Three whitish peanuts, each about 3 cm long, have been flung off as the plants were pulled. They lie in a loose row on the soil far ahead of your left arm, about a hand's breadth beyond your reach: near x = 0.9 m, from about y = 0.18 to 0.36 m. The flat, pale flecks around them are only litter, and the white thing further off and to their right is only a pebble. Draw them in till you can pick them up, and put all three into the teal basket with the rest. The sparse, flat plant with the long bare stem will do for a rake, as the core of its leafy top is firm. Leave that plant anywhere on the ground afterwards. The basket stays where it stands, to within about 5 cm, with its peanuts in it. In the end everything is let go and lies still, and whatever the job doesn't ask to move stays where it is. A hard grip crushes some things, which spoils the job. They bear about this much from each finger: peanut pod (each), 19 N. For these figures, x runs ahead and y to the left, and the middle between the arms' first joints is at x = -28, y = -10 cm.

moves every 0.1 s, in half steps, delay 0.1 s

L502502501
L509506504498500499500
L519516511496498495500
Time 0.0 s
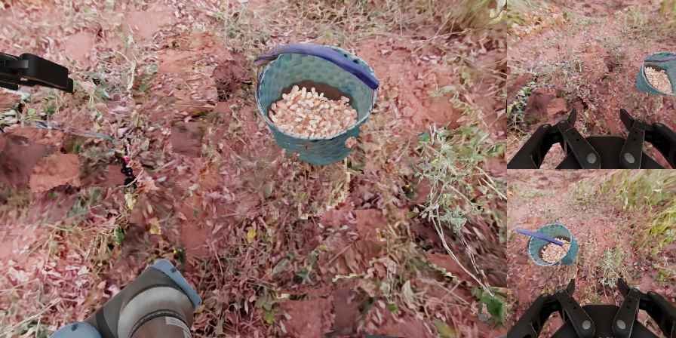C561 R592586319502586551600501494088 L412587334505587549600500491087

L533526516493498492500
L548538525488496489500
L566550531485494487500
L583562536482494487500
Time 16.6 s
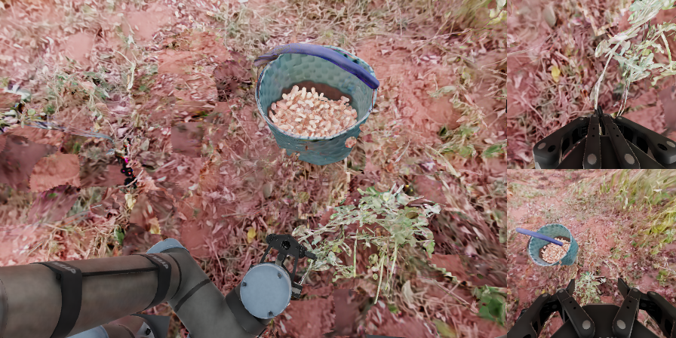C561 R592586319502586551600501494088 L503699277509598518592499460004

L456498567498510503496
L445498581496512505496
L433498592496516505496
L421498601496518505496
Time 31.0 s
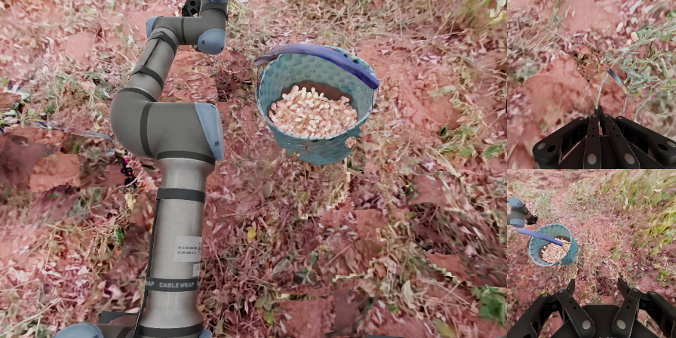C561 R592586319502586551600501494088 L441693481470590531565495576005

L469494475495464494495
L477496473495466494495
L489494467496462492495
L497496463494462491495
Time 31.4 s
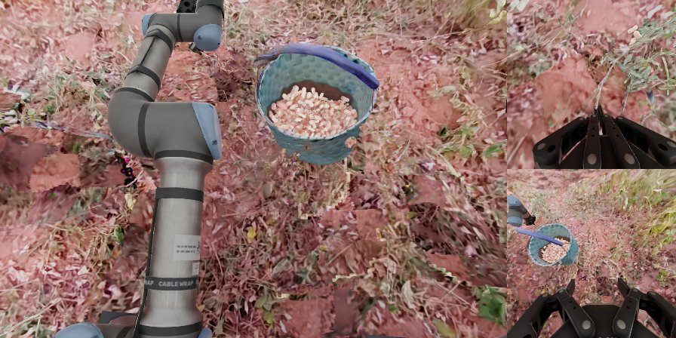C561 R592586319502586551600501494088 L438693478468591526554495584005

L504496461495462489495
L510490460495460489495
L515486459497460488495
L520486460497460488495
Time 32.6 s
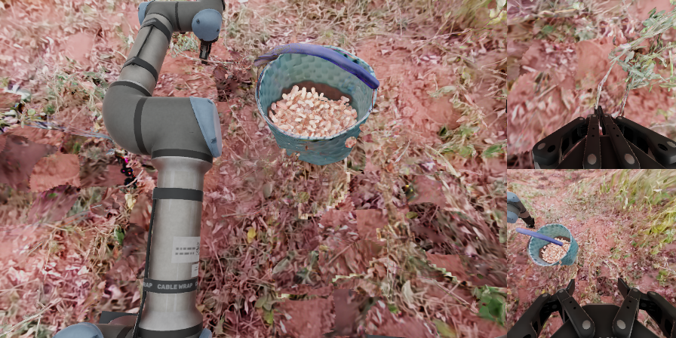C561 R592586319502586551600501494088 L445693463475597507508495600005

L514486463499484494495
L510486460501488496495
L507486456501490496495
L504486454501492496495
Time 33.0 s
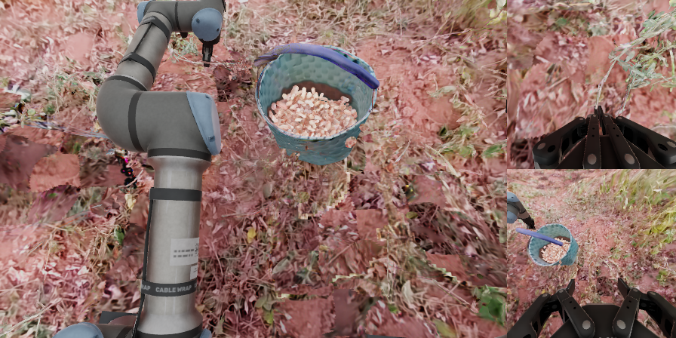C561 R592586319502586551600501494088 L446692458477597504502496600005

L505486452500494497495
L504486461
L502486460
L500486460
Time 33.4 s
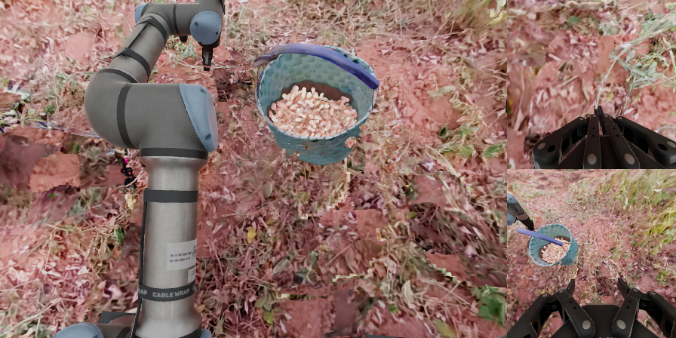C561 R592586319502586551600501494088 L447691453478597503499496600005

L499486457
L499486454
L499486454501502498495
L497486453
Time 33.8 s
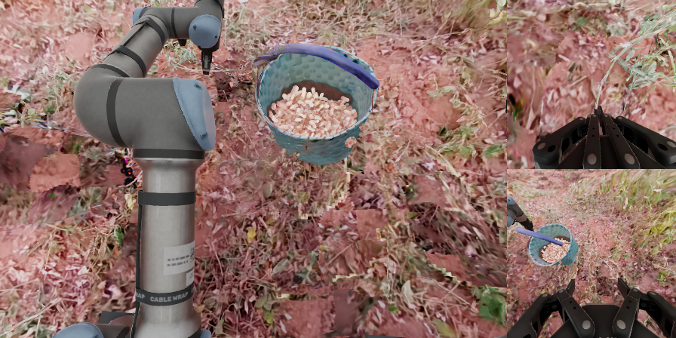C561 R592586319502586551600501494088 L447691447478597503499497600005

L497486453498502499495
L497488456
L496488458
L495488456498504499495
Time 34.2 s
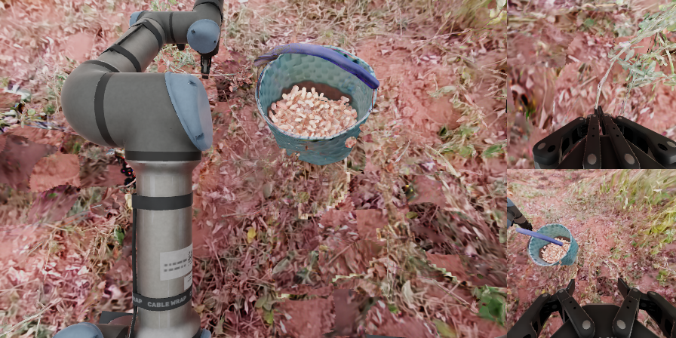C561 R592586319502586551600501494088 L447690442478598502500498600005

L496488455
L494488454
L494488454500504500495
L494488454500504500495
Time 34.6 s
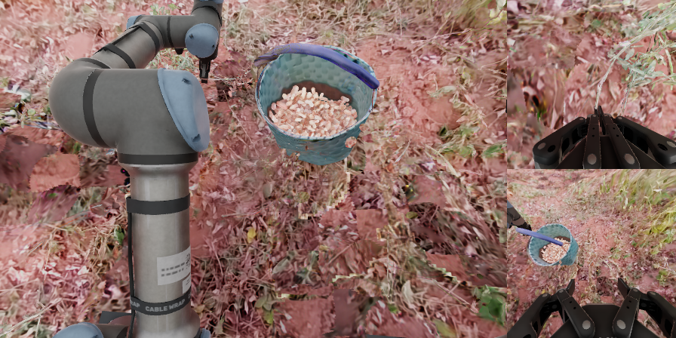C561 R592586319502586551600501494088 L446690436479598502501498600005

L494488454500506500495
L495488456
L495490456
L495490456500506500495
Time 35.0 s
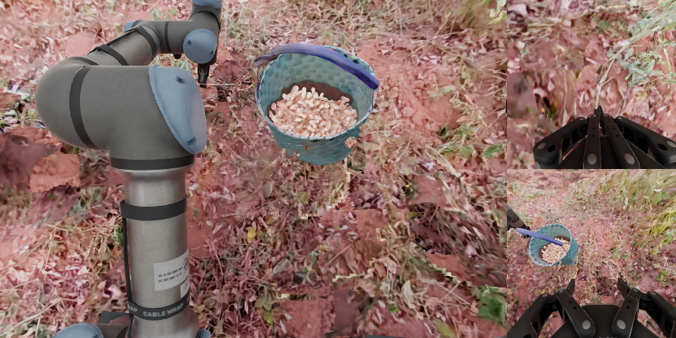C561 R592586319502586551600501494088 L446689430479598502504499600004

L495490456500508500495
L494490454500508500495
L494492454500508500495
L494492454500508500495
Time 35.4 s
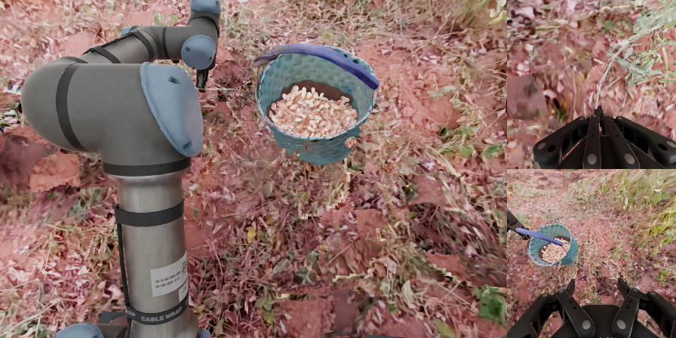C561 R592586319502586551600501494088 L445689425479598502507499600004

L494492454500508500496
L495492456500508500496
L495492459500508500496
L494492464500506500496
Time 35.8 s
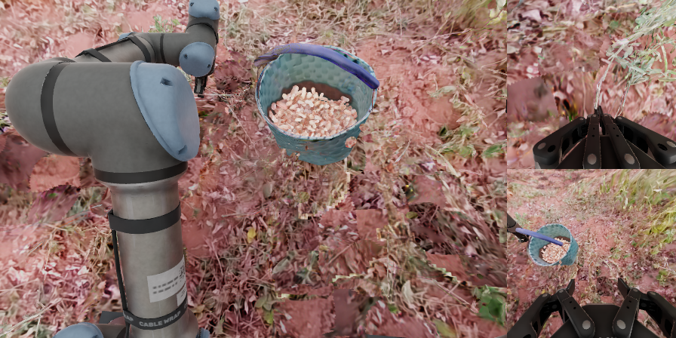C561 R592586319502586551600501494088 L445689419479598502510500600004

L495492466500506500496
L495494469
L496494472501506498496
L496494475
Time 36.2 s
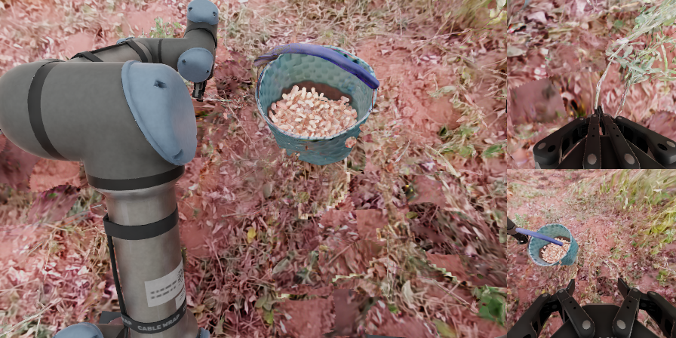C561 R592586319502586551600501494088 L445688415479598502512500599004

L497494478
L497494480500504500496
L497494483
L498494486
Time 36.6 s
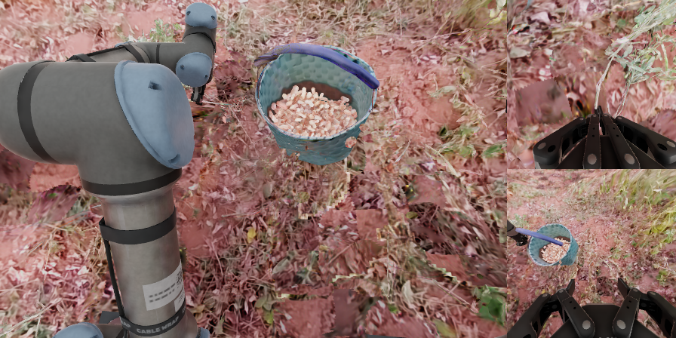C561 R592586319502586551600501494088 L444688412479598503514500599004

L498494486502504501496
L497492488
L498492489
L499492492
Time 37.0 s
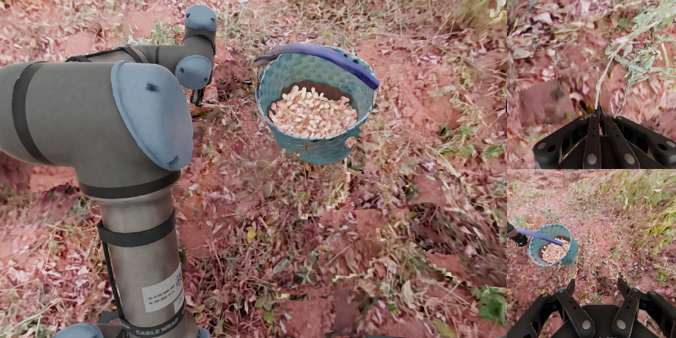C561 R592586319502586551600501494088 L444689410479598503515501599004

L499492492
L500494493
L500494493
L500494493500502500496
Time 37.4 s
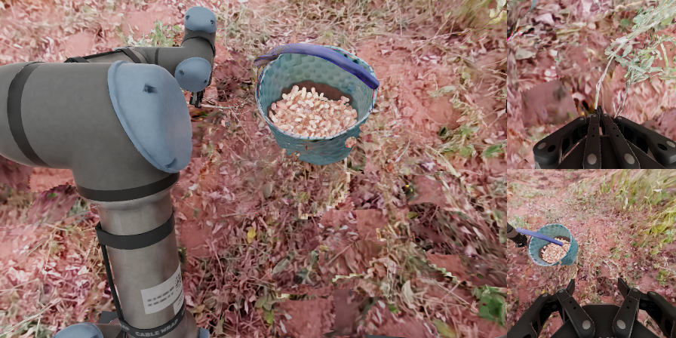C561 R592586319502586551600501494088 L444688409479598503516500599004

L499494494
L499494494
L499494494
L499494494501502498496
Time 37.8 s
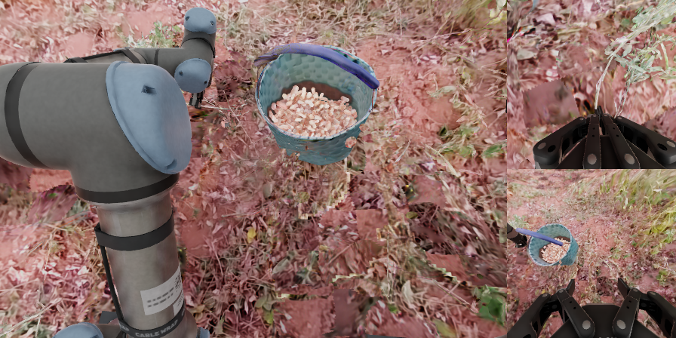C561 R592586319502586551600501494088 L444688408479598503516501599004

L498494493
L499494494
L499494494
L498494496
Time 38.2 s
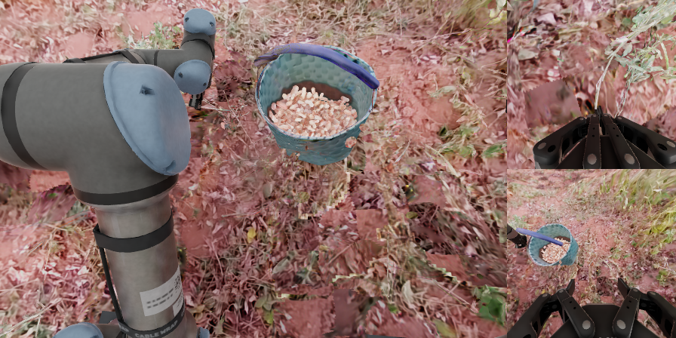C561 R592586319502586551600501494088 L444688407479598503517501599004

L498494499
L500494500
L499494502
L499494502
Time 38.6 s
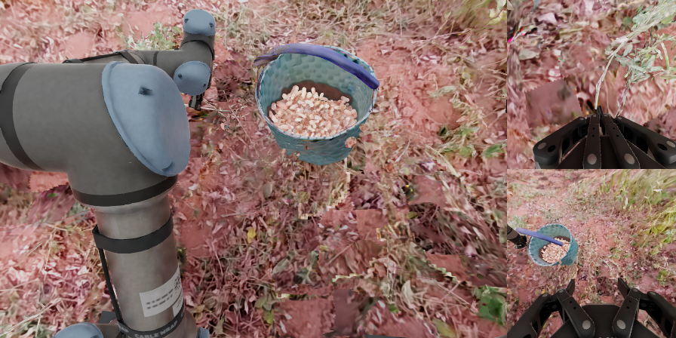C561 R592586319502586551600501494088 L444688406479598503517501599004

L499494502
L499494502
L499496502
hold
hold
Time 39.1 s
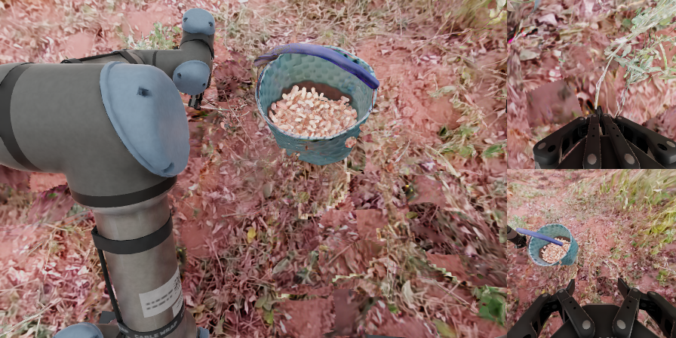C561 R592586319502586551600501494088 L444688406479598504517500599004

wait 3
L496500495500504500496
L483494480500508500496
L463486456498516499496
L441478425497524498496
L422470393498532496496
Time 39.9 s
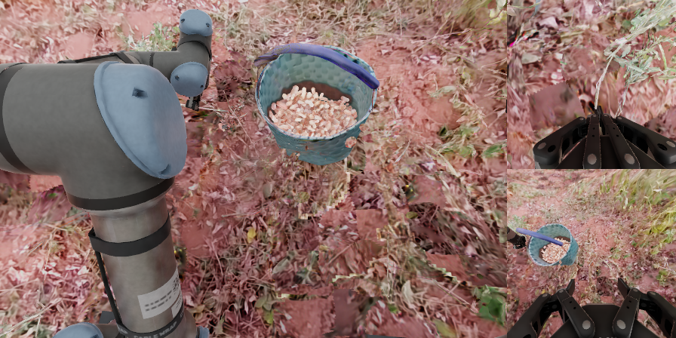C561 R592586319502586551600501494088 L441687403480598504521500598004

L407468360496540495496
L401468331498546496496
L401474304498550496496
L408480284500554497496
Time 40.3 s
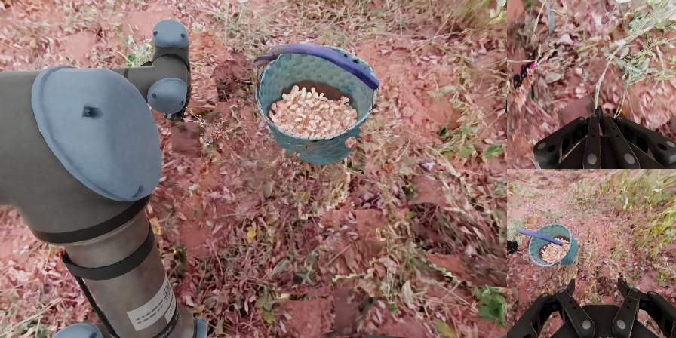C561 R592586319502586551600501494088 L430683386483598506537501593004

L420490271500556497496
L435502267501556498496
L451512273501554498496
L467520288502552501496
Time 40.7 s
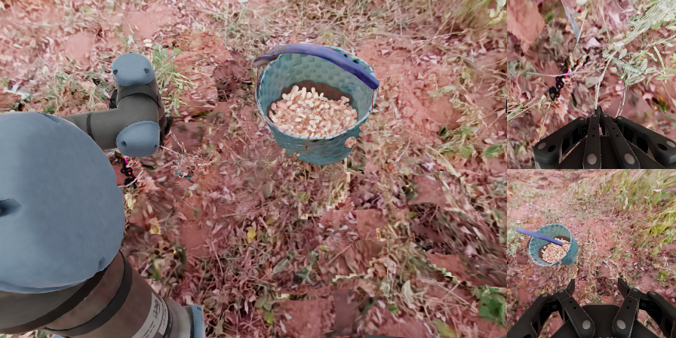C561 R592586319502586551600501494088 L420681359486598510558500582004

L481524310502546501496
L491524342502538501496
L498520384502528501496
L501516424502518501496
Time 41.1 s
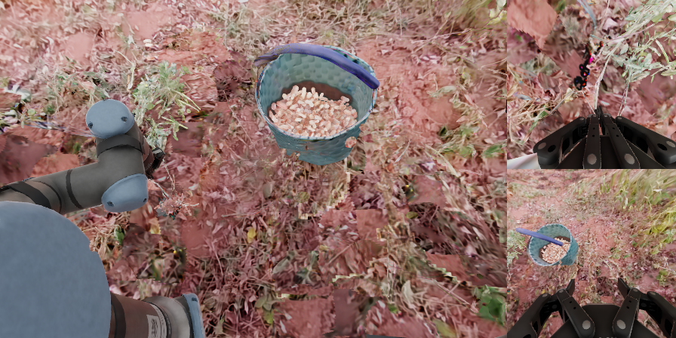C561 R592586319502586551600501494088 L417683337487598514572500570004

L502510457500510500496
L502506477
L501504488
L500502493
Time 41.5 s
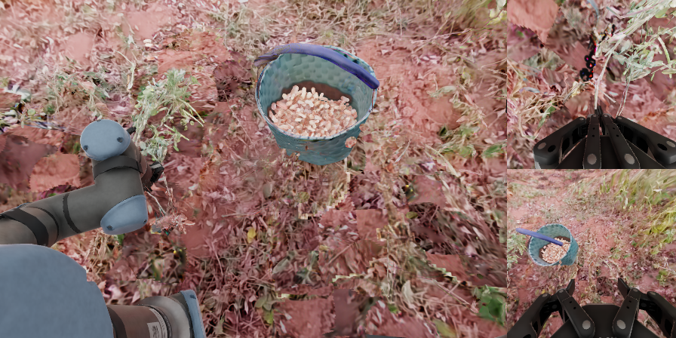C561 R592586319502586551600501494088 L417684332488598514575500567004

L501502496
hold
hold
hold
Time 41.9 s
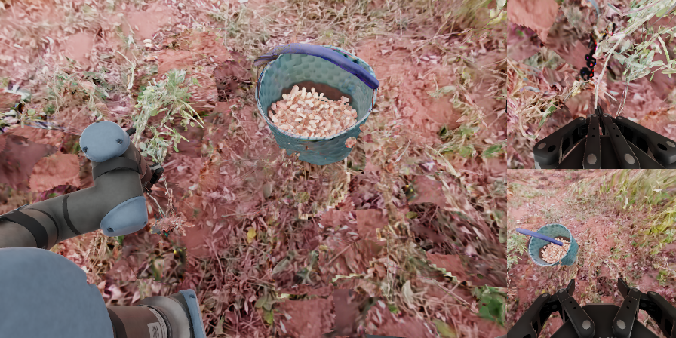C561 R592586319502586551600501494088 L417685332488598514575500566004

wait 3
L500500500500500500526
L499500502500500500526
L499500502500500500526
L499500502500500500526
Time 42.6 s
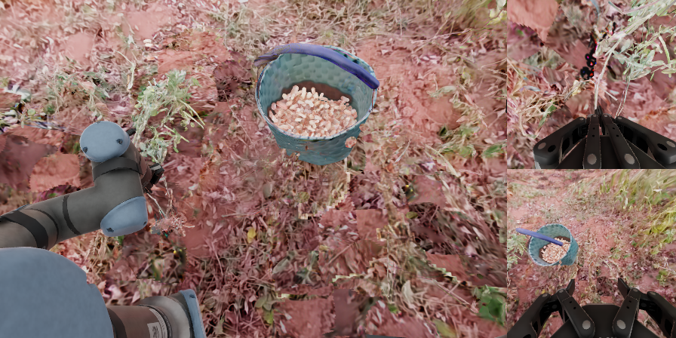C561 R592586319502586551600501494088 L417685332488598514575500566017

L499500502500500500513
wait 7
L504488498
L505476496
L506464495
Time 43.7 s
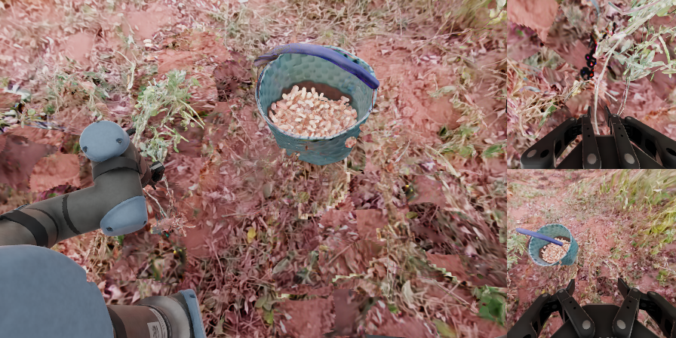C561 R592586319502586551600501494088 L417684332488598514575500566030

L506456495
L508452493
L508450493
L508454493
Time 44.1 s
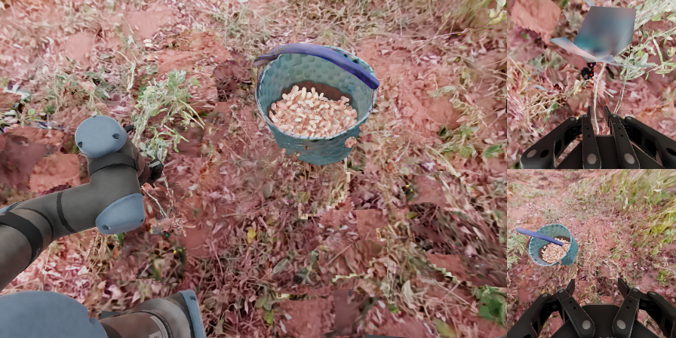C561 R592586319502586551600501494088 L418679331488598514575500566030

L504466495
L502476497
L501486498
L501492498
